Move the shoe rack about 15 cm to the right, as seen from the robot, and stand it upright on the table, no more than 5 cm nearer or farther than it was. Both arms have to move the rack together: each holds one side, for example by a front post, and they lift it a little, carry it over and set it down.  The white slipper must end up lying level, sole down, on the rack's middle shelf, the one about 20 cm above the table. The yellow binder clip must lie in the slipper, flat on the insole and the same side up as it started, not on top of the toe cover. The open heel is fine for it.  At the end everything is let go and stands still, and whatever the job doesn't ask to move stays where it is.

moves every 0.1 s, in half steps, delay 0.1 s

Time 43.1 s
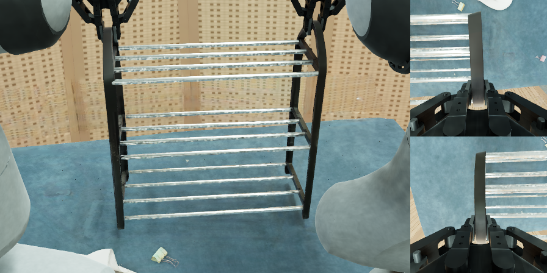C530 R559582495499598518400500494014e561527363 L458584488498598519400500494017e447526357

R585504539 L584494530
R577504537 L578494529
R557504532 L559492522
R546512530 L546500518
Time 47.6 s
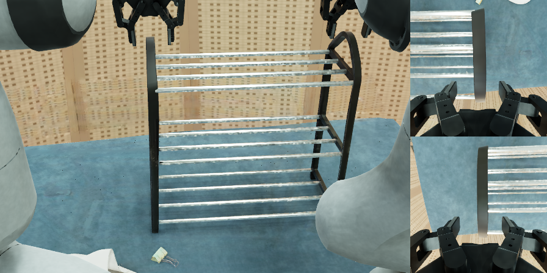C530 R576585501499598520400500493062e564526369 L475587493499598520400501492065e450527362

R499456484 L508480406494482499517
R500474486 L508504394494480499508
R500488490 L507524388494478499500
R501498492 L505538383494476499500
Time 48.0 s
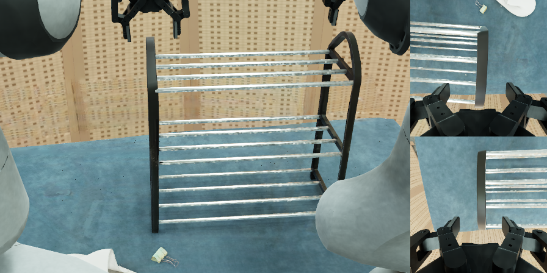C530 R576580500498598520400500493062e564526368 L476586482498598519402502482082e448526354

R501502492 L503530411496484501500
R501502492 L502536417498484500500
R501502494 L503542421498482500500
R501502496 L506554418498478500500
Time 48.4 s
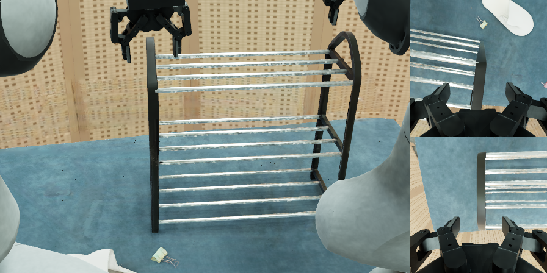C530 R576580500498598519400500493062e564526368 L477591470497599515404501472081e446526344

L505542436500484500500
L504548440502484500500
L502556441502482498500
L502566438500478498500
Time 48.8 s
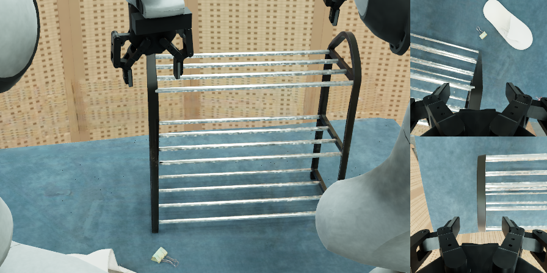C530 R576580499498598519400499493062e564526368 L478599461496599514407501464081e444526338

L500552451500484500500
L501558458502482500500
L502564462502480498500
L503576460502478498500
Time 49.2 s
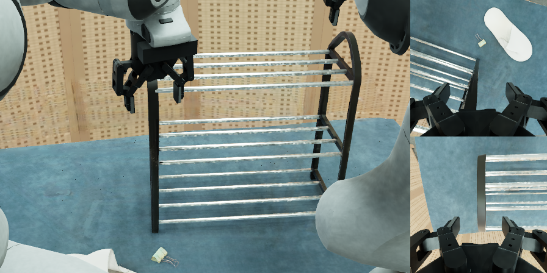C530 R576580499498598518400499493062e564526368 L479609455495599513411501455081e444527334

L499558469500482500500
L498562473500482500500
L497568479500480498500
L497580479500476498500
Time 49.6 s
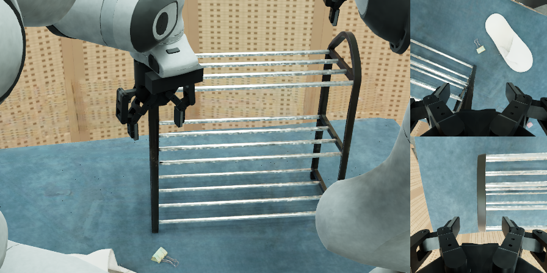C530 R576580499498598518400499493062e564526368 L479619450494599511415501447081e444527333

L499562484500482498500
L500568490500482500500
L501576496500480498500
L502588498498476500500
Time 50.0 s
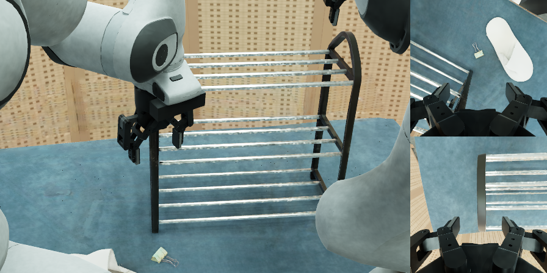C530 R576580499498598518400499493062e564526368 L479629447494599511420502440081e445527335

L500572500498482500500
L499576504498480500500
L501580508498480500500
L499590508498476500500
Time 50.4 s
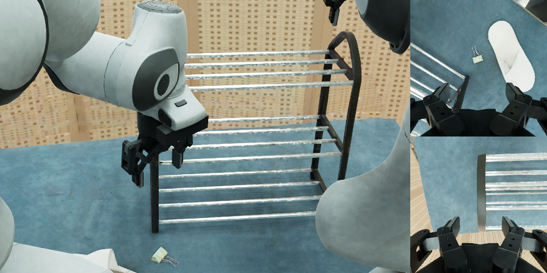C530 R576580499498598518400499493062e564526368 L479641446494599510427502432081e448526340

L499572508498482502500
L498578512498482502500
L497582516498480502500
L497592518498478500500
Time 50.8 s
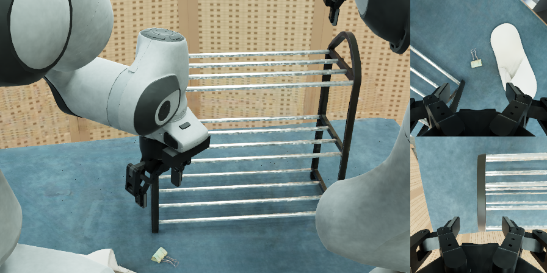C530 R576580499498598518400499493062e564526368 L479652446493599509433502426081e450526348

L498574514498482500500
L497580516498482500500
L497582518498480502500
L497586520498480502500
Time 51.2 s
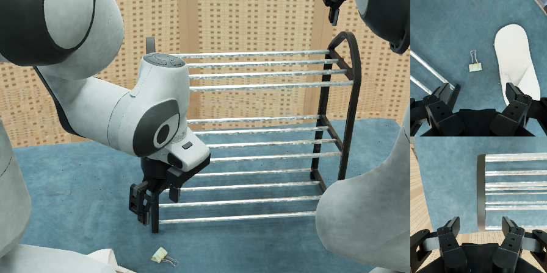C530 R576580499498598518400499493062e564526368 L478663446492599508440501420081e452527358

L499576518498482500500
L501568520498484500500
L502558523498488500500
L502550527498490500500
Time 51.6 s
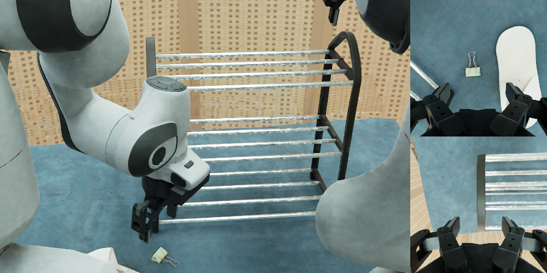C530 R576580499498598518400499493062e564526368 L478673446490599506446500416081e454528367

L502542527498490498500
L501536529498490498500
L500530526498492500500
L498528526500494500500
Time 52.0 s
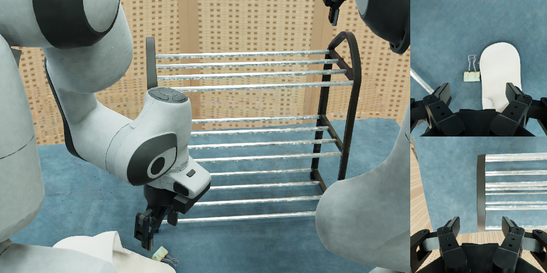C530 R576580499498598518400499493062e564526368 L478678447491599505449500414081e454530373

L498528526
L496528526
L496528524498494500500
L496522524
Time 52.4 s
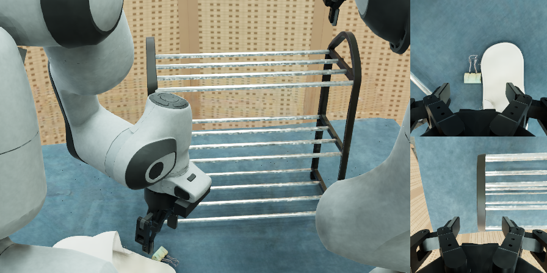C530 R576580499498598518400499493062e564526368 L478681447490599505450500413081e455531376

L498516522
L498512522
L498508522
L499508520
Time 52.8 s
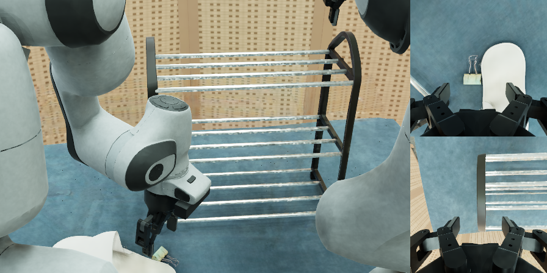C530 R576580499498598518400499493062e564526368 L478682447490599505451499413081e455532378

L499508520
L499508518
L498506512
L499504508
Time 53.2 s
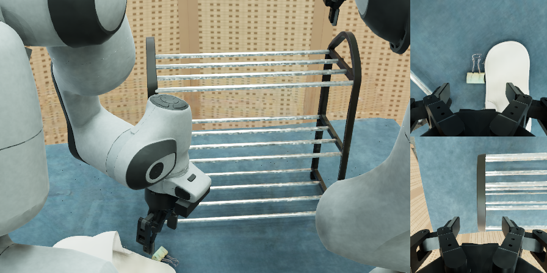C530 R576580499498598518400499493062e564526368 L478683450490599505452500412081e455533379

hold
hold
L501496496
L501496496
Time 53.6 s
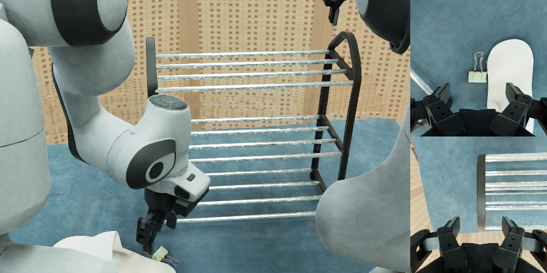C530 R576580499498598518400499493062e564526368 L478683450490599504452499412081e455533381

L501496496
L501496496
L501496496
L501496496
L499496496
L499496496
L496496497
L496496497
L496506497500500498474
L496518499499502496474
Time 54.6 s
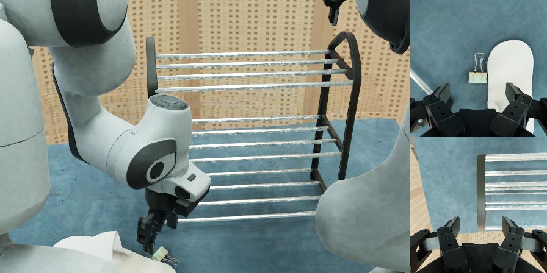C530 R576580499498598518400499493062e564526368 L478683451490599504452499412078e455533381

L496530501497504491477
L497540504496506489486
L499546506496506489495
L503548507495504491500
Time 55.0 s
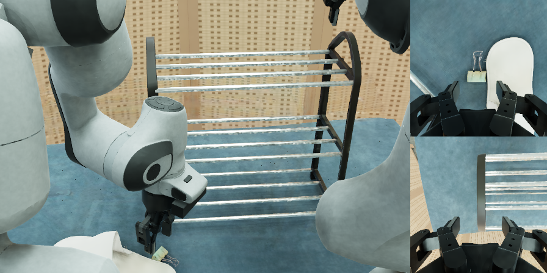C530 R576580499498598518400499493062e564526368 L476685450492600504451500413055e454534383

L507542507497502493500
L509536510497502493500
L508528512
L506522515
